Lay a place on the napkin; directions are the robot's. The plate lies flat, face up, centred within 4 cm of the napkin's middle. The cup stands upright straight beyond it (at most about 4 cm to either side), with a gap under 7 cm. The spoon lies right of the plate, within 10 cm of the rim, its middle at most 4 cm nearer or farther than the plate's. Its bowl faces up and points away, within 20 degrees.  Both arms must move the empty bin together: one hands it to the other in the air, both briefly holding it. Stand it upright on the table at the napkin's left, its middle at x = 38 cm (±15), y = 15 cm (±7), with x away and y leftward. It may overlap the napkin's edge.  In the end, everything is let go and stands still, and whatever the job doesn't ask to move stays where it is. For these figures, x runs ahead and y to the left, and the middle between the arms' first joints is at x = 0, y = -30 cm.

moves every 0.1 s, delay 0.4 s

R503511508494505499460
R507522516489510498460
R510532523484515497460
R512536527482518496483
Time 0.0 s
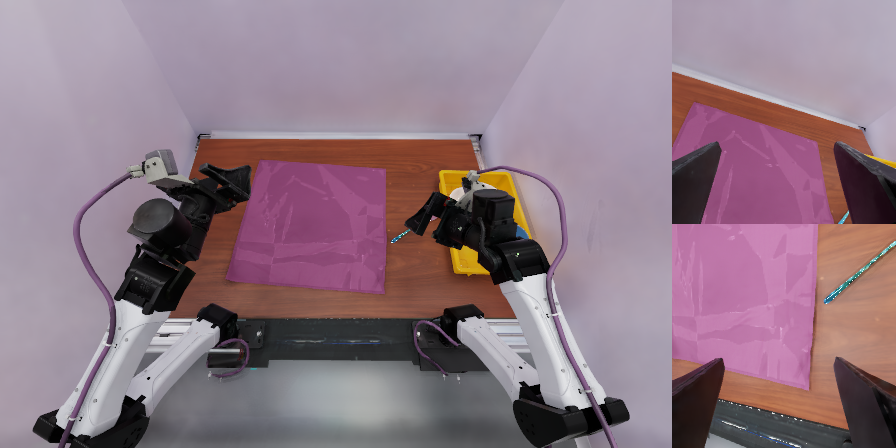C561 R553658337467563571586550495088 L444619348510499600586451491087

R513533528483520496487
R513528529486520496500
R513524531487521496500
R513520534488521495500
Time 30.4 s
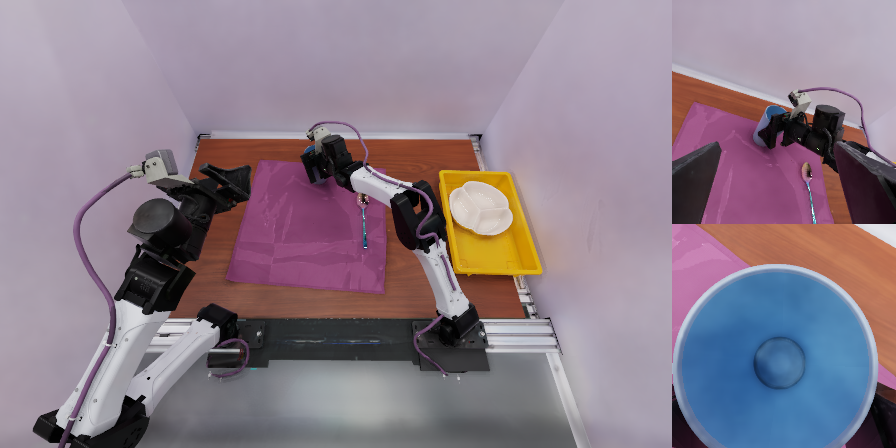C561 R483696417452551571583499556078 L444619348510499600586451491087

R502502499
R502502499
R502502499
R502502499
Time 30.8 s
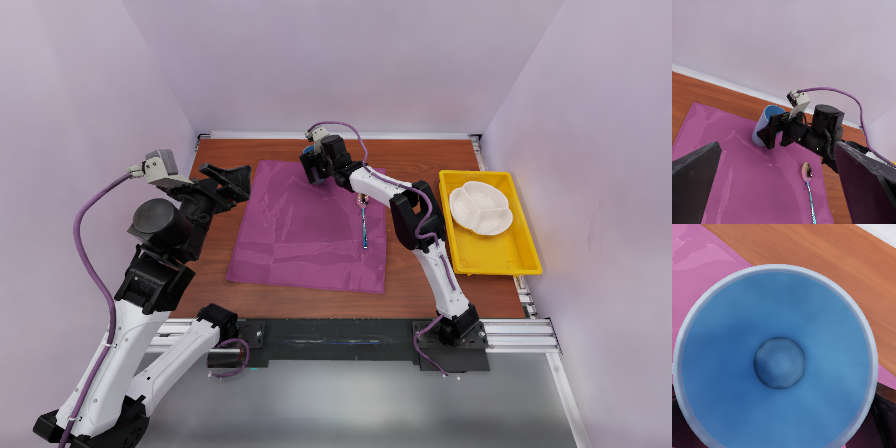C561 R482696417452551571582500557078 L444619348510499600586451491087

R502502499
R502501499
R502502499
R502501499
R502502499
R502502499
R501501499
R501501499
R501501499499500499514
R501501499499500499511
R501501499499500499510
R499496503
R497492505504500503500
R497491506504500503500
R497491506504501503500
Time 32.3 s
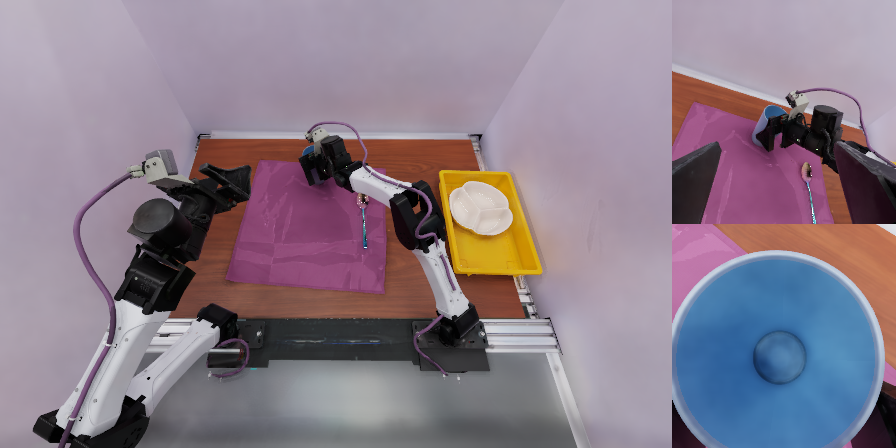C561 R483698416453555569582500557087 L444619348510499600586451491087

R504485495504501502500
R512479484503501502500
R521475473
R524460468503500502500
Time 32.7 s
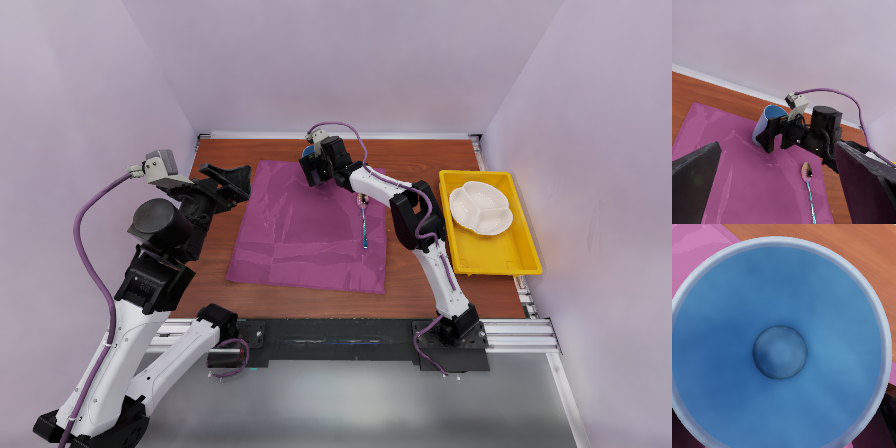C561 R483698415453555569582500557087 L444619348510499600586451491087

R524445472506500503500
R525442475507500503500
R531454476505499500500
R537469476503498496500
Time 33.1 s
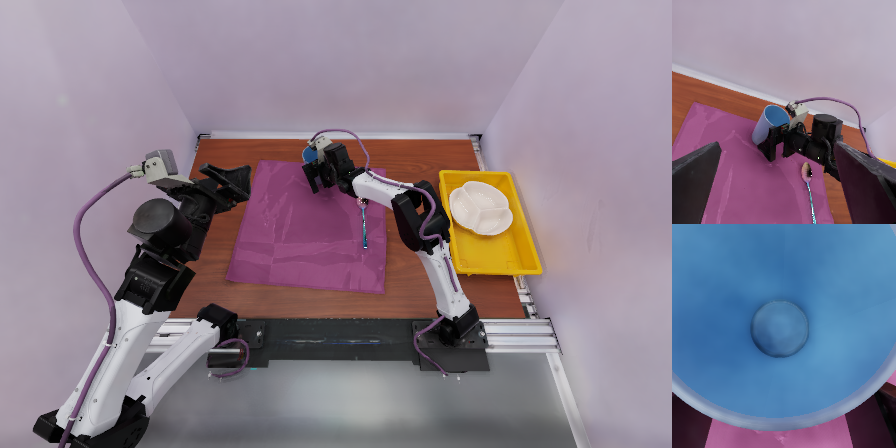C561 R487702409454559567582500557087 L444619348510499600586451491087

R544482478501497492500
R549488479500496489500
R552491478499495488500
R552492476499495487500
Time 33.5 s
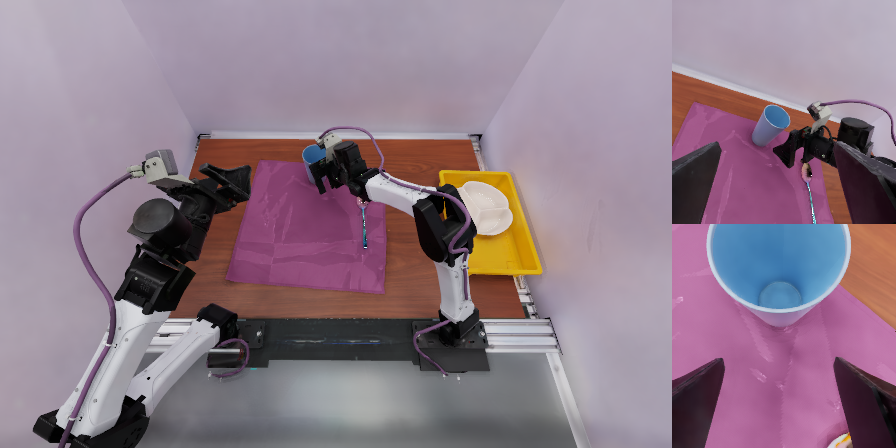C561 R494688400452555568581498558087 L444619348510499600586451491087

R552492474498495487500
R550493473498494487500
R549495472497494487500
R551497471497494486500
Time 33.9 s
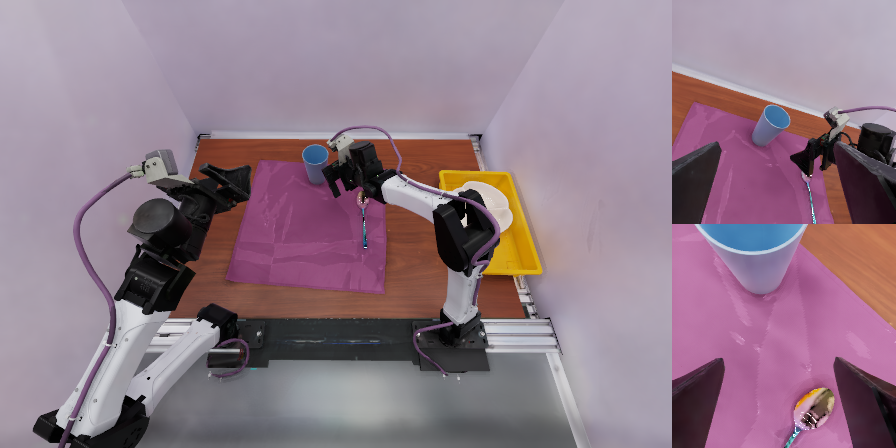C561 R507686396456559567579491560087 L444619348510499600586451491087

R551499470497494486500
R551500469496493486500
R550500470496493486500
R550500470496494486500
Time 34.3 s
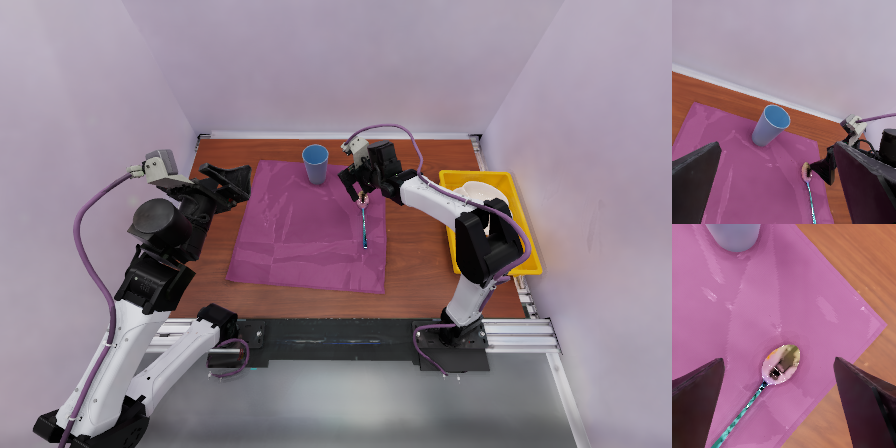C561 R518683391459563565576485563087 L444619348510499600586451491087

R549501468496494486500
R549503467495493486500
R549503467495493486500
R549503467495493486500
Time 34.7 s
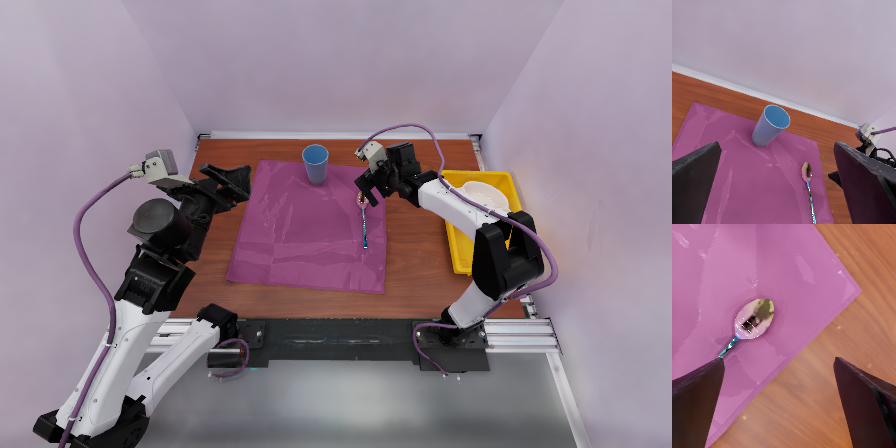C561 R532682385463568563571477566087 L444619348510499600586451491087

R548504465494493486500
R548504465494493486500
R547505465494493487500
R547506464494493487500
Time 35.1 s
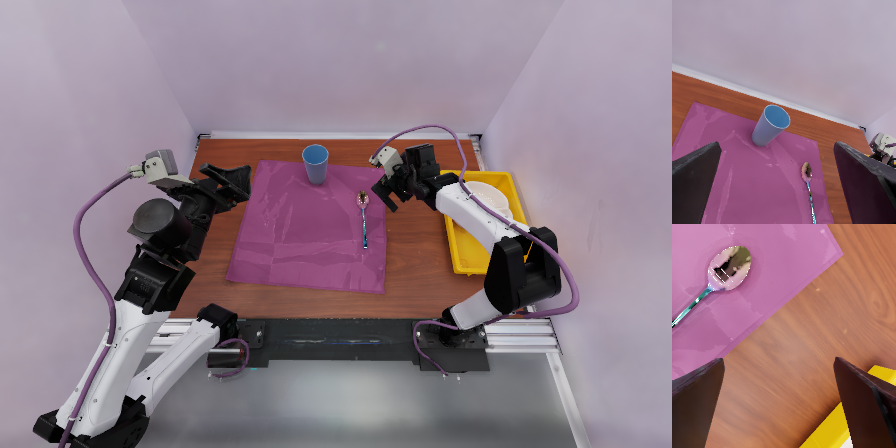C561 R547680379470573561565469570087 L444619348510499600586451491087

R546507464493493487500
R545506464493492487500
R544506464493492487500
R543508463493492487500
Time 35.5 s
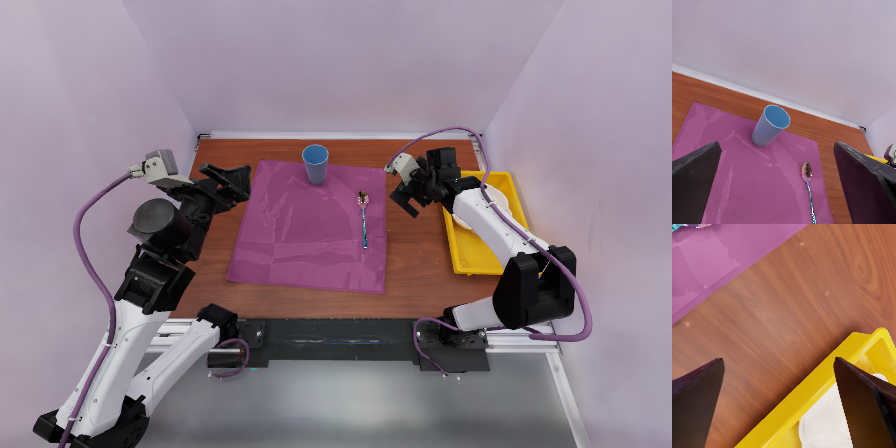C561 R559679374476577559559463572087 L444619348510499600586451491087

R542509462492492487500
R541510463492492487500
R541511463492492488500
R540513463492492488500
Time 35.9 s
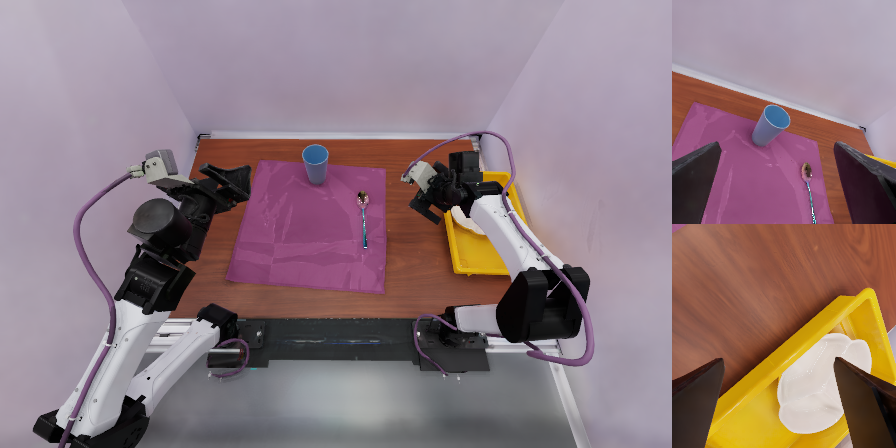C561 R573678368483580557551457575087 L444619348510499600586451491087

R539515462492491488500
R537516463492491488500
R536518463492491489500
R535519464493491489500
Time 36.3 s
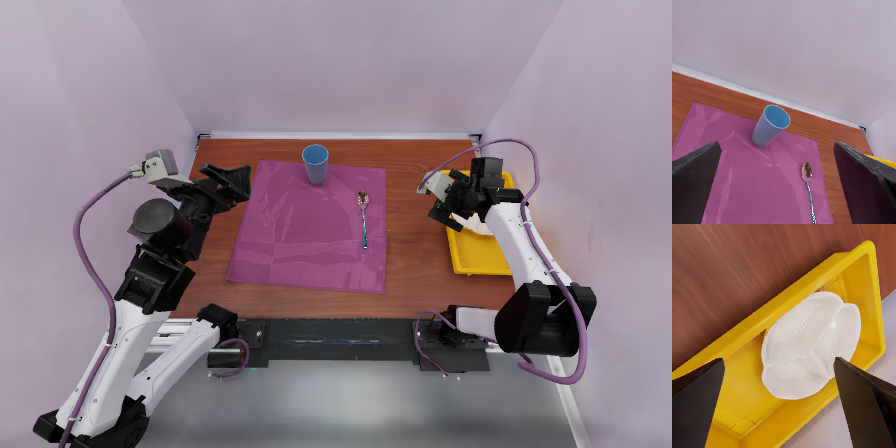C561 R588677361492583555542453578087 L444619348510499600586451491087

R531520466493491490500
R525519470493491491500
R519517475494491493500
R510514481495493496500
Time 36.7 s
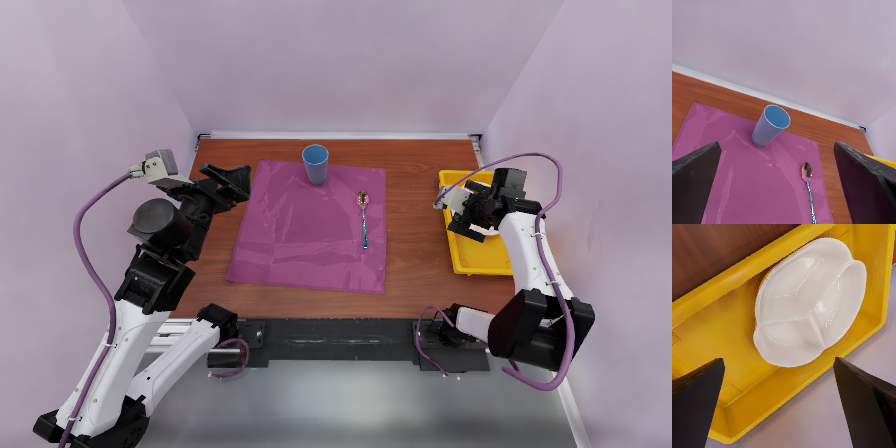C561 R602680353501585552533451581087 L444619348510499600586451491087

R507513483496494497500
R505511485497495497500
R506512484497496498500
R505512484497497498500
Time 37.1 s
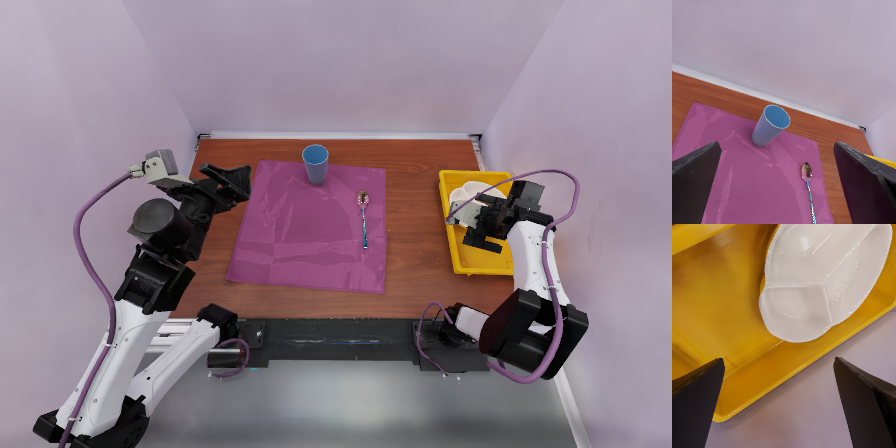C561 R611683347506587549524451584087 L444619348510499600586451491087

R504511485498497499500
R503511486498497499500
R503510486498498499500
R502510487497498500500
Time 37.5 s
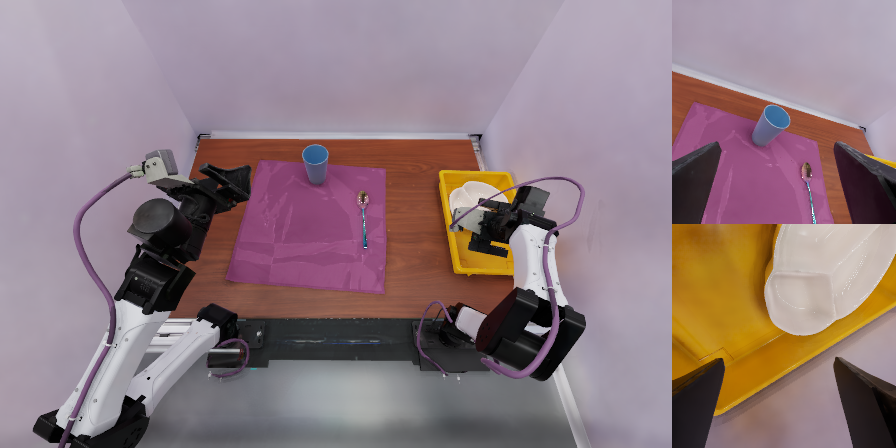C561 R614684345508587548520451585087 L444619348510499600586451491087

R499510488497498501500
R498510489497499501500
R496510490497499502500
R495510489497499502500
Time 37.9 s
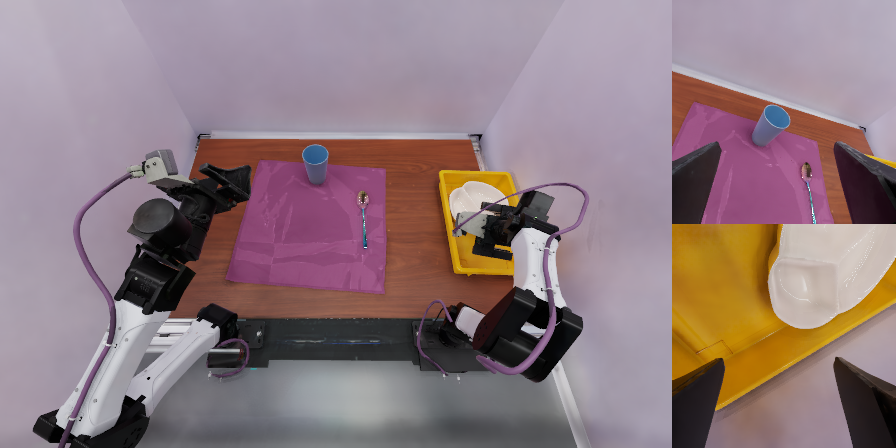C561 R617685344510587548517451585087 L444619348510499600586451491087

R494510489497499503500
R494510489497500503500
R495508490497500503500
R496505493
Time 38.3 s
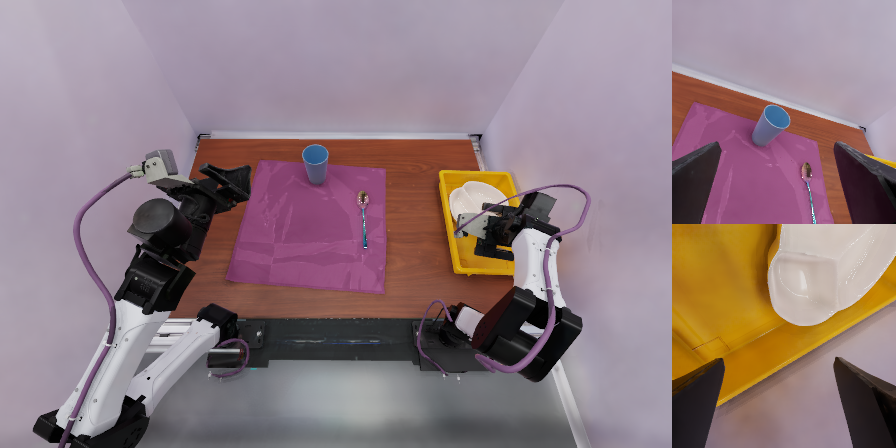C561 R617685344511587549516450585087 L444619348510499600586451491087

R497503495
R497503496
R498502497
R499501498
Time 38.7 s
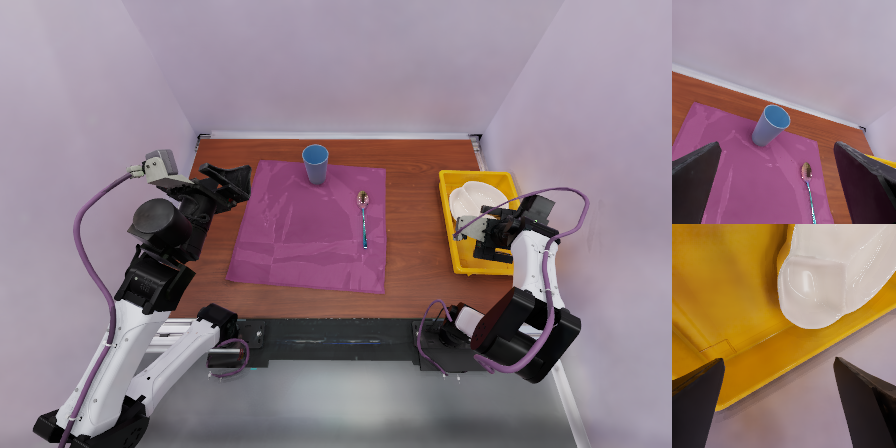C561 R617687342509588547516452586087 L444619348510499600586451491087

hold
hold
hold
hold
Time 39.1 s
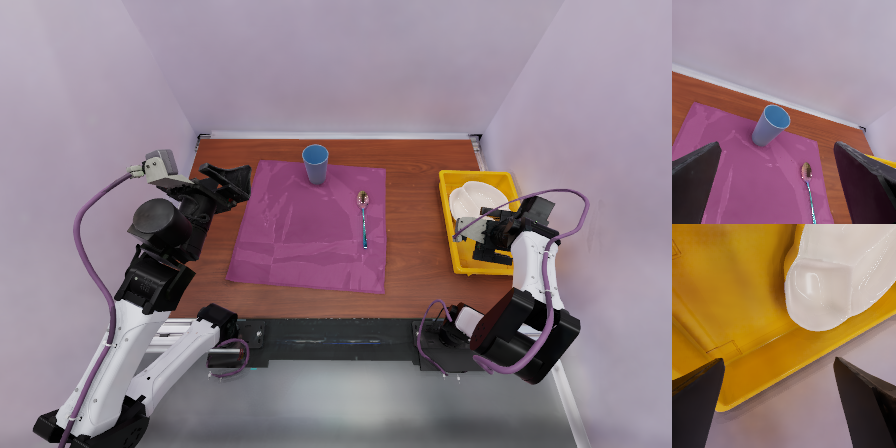C561 R616688341508588546516453587087 L444619348510499600586451491087

R502506506501499499460
R502513512501499499460
R503519517501499499460
R503523522501498499481
R504523525502498499486
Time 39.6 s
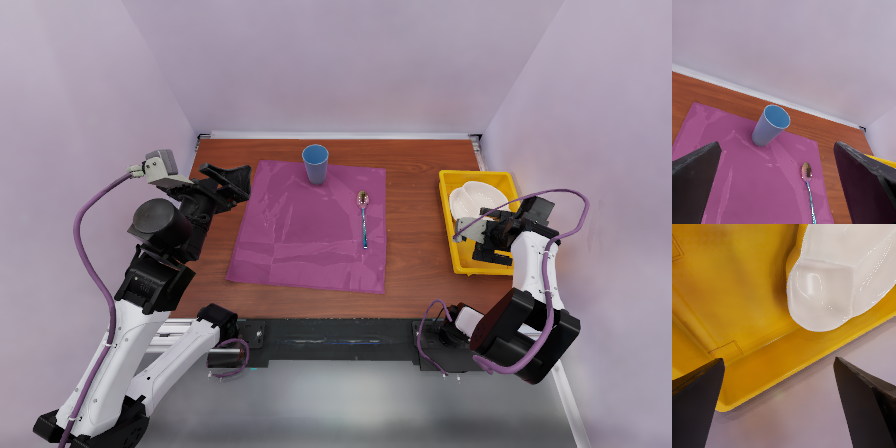C561 R616688341508588546517453587077 L444619348510499600586451491087

R505522526502499498495
R506523526503499498500
R505522525503500498500
R506520522503501498500
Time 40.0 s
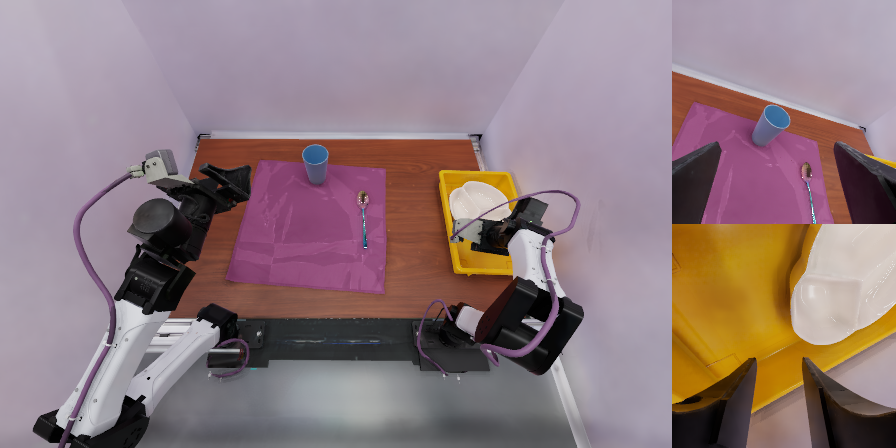C561 R616694344506589545515455588034 L444619348510499600586451491087

R505516519503502498500
R505513517503502497500
R504512514502502498500
R504511511502502498500
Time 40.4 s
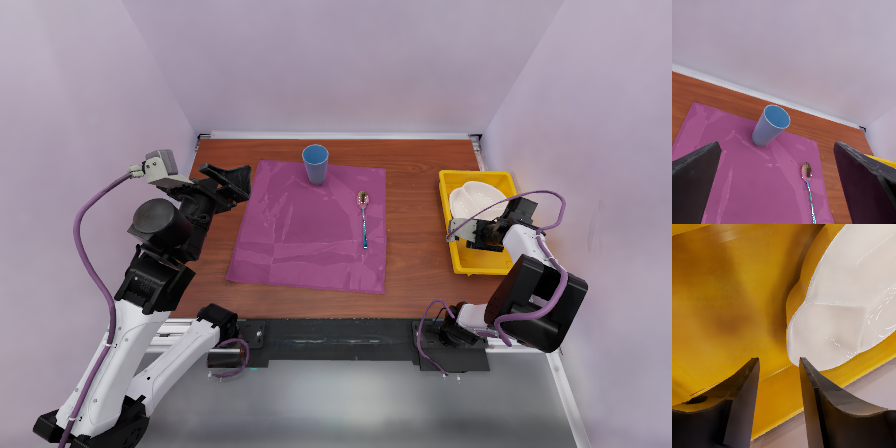C561 R616702349505589545513455588031 L444619348510499600586451491087

R505510510501503498500
R504510509501503498500
R504510509501503498500
R504509507501503498500
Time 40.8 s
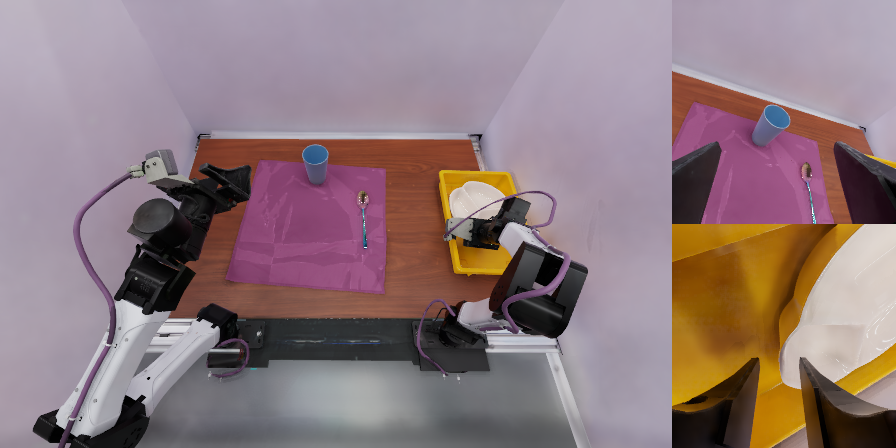C561 R617706353505589546512454588031 L444619348510499600586451491087

R503506505500503498500
R503504504500503498500
R502503503500503498500
R503503503500503499500
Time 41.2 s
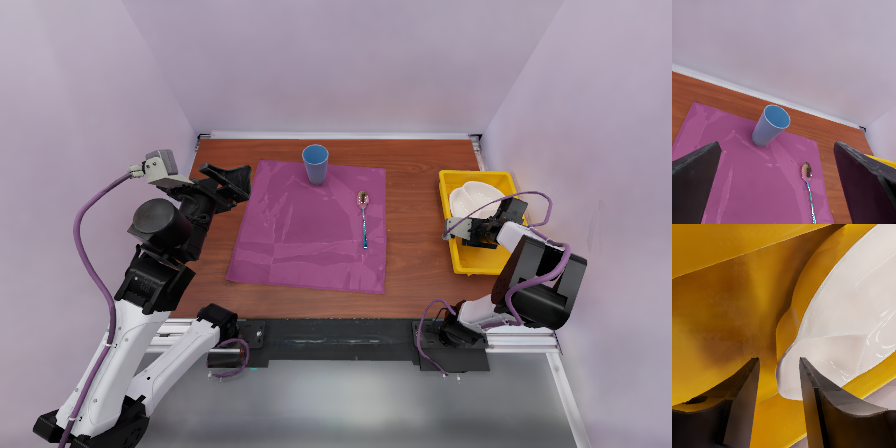C561 R617708355505588547512453587031 L444619348510499600586451491087

R503503502
R502503502
R502501501
hold
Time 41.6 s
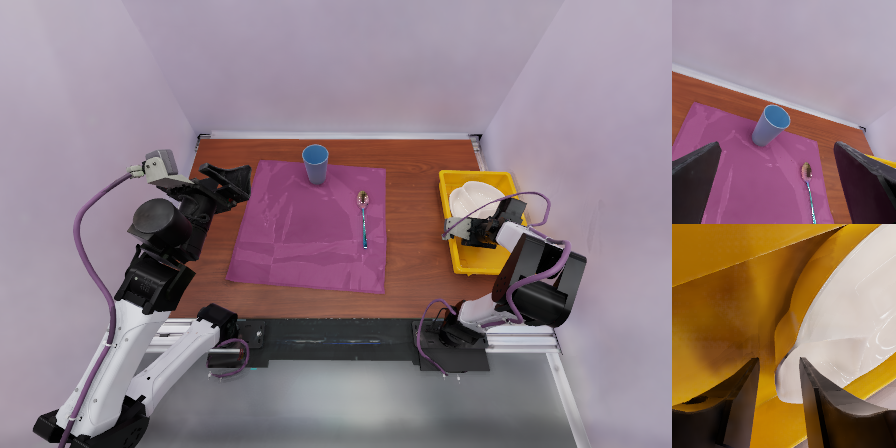C561 R617708355506588547512452587031 L444619348510499600586451491087

hold
hold
hold
R500500500500499500469
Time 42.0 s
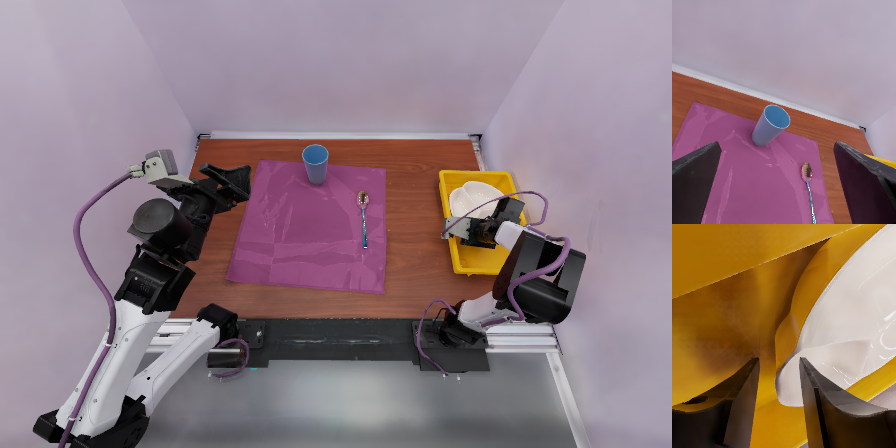C561 R618709355507588547514453587031 L444619348510499600586451491087

R500500500500499500469
R500500501500499500481
R500500500500499500495
R500499501500499500495
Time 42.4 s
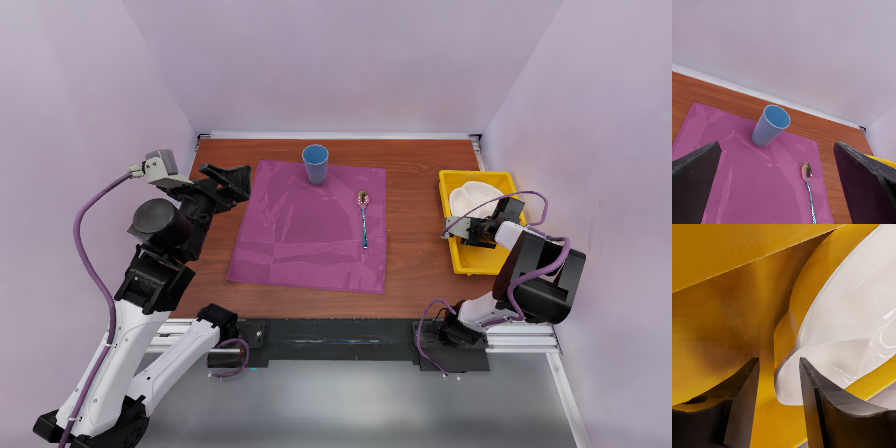C561 R618709355508588547514453587026 L444619348510499600586451491087

R500500501500499500495
R500500501
R500500500
hold
R499500500
R504481510505499497495
R508462520510499495495
R508441519510499495495
R508421518510499495495
R508426518511499495495
R506421515511499495495
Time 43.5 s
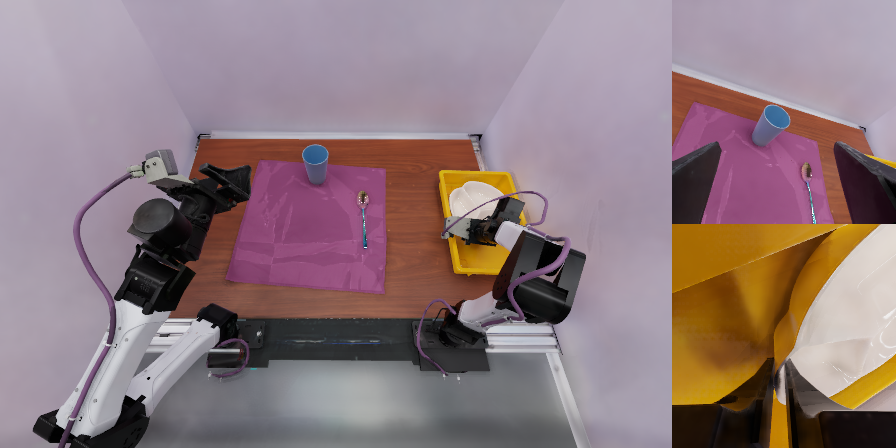C561 R618709355507588546514453587007 L444619348510499600586451491087

R503425508507499497495
R487427503505499498495
R475423503506498498495
R461441501507497497495
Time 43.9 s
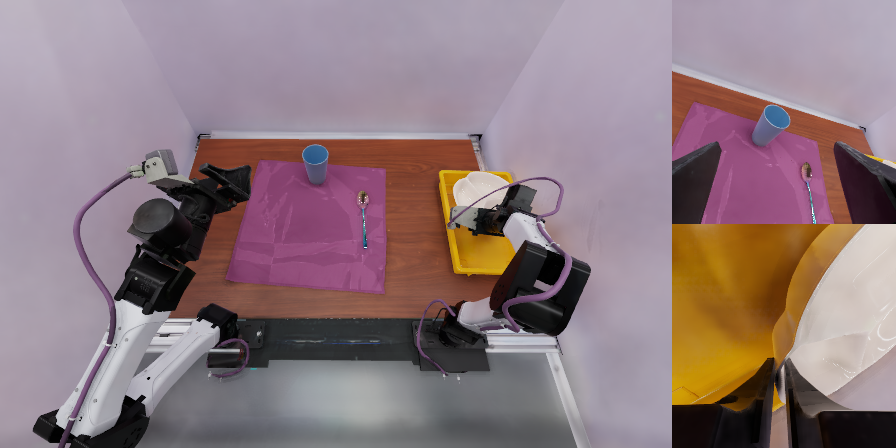C561 R620693359510586551512449585007 L444619348510499600586451491087

R454460498506498499495
R457477497505500499495
R461485496505502499495
R462490497505504499495
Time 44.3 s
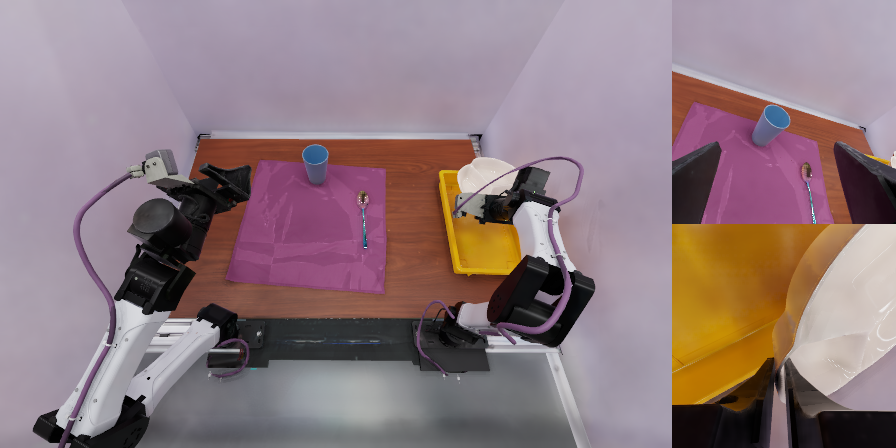C561 R616680360508586550509449586007 L444619348510499600586451491087

R463491496506504499495
R462490498507504499495
R463489499508505499495
R464488500508505499495
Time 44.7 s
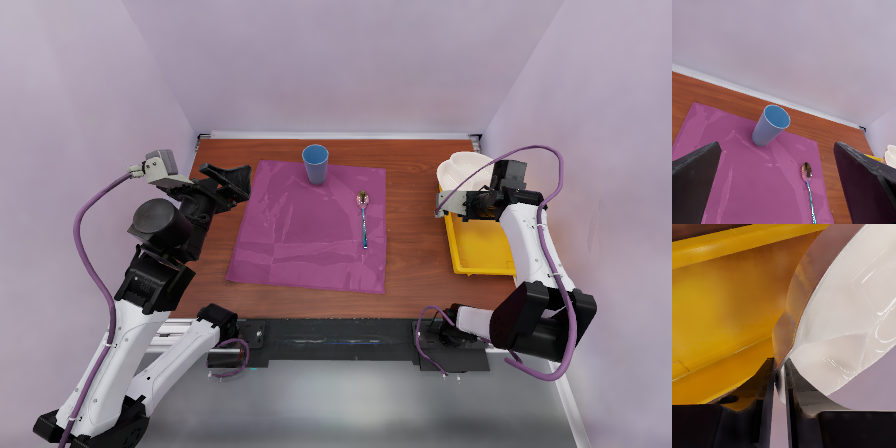C561 R598676359504587549502451587007 L444619348510499600586451491087

R464488501509505500495
R464489501509506500495
R465490502509506500495
R464490503509506500495
